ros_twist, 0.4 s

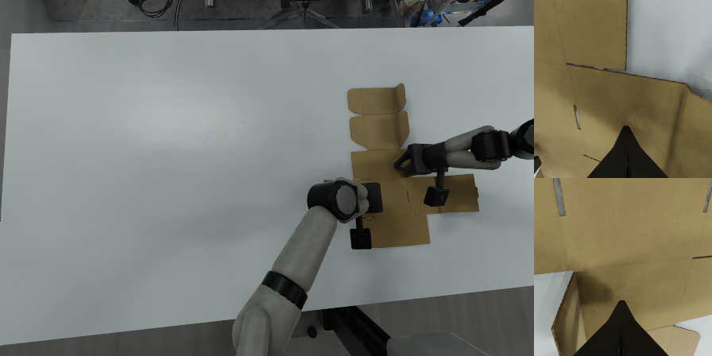R 433 -13 23, 0 25 -97, 1 97 25, 0. L 353 107 13, 1 -38 -92, 1 92 -38, 0. Camera 347 381 624, 12 -8 -99, -7 -100 7

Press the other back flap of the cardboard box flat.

right_twist: {linear: {x: 0.003, y: -0.042, z: -0.004}, angular: {x: 0.00, y: 0.00, z: 0.00}}
right_gripper: {position: 0.000}
left_twist: {linear: {x: 0.000, y: 0.000, z: 0.000}, angular: {x: 0.00, y: 0.00, z: 0.00}}
left_gripper: {position: 0.000}
